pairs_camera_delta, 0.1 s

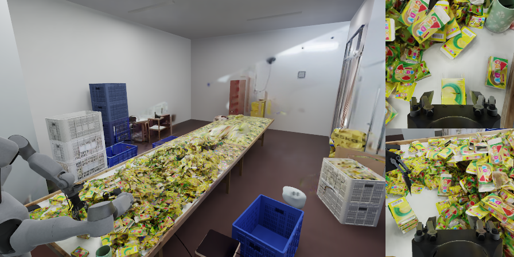R -552 556 1316, -53 48 70, 72 -18 67, 60. L -729 611 1299, 33 93 17, -20 24 -95, 70. Camera 1059, 0 -97 -26

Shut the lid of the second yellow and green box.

R: position x=+0 y=+0 z=+0 rotation rx=+0.0 ry=-0.1 rz=+0.0 grip=-1 | L: position x=-9 y=-25 z=+2 rotation rx=+0.4 ry=-0.1 rz=-0.6 grip=+1
